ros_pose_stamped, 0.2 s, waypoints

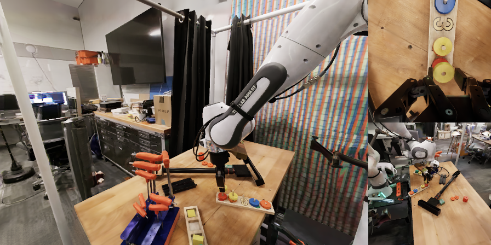R 407 -28 68, -13 -8 -99, -49 87 -1, 36. Camera 140 457 474, 68 -69 -24, -71 -70 -2
pose: {position: {x: 0.4069, y: -0.0278, z: 0.0678}, orientation: {x: 0.250, y: -0.965, z: 0.022, w: 0.076}}
gripper: {position: 0.0356}

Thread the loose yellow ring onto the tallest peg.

pose: {position: {x: 0.3972, y: -0.0259, z: 0.0711}, orientation: {x: 0.247, y: -0.969, z: -0.005, w: -0.006}}
gripper: {position: 0.0000}
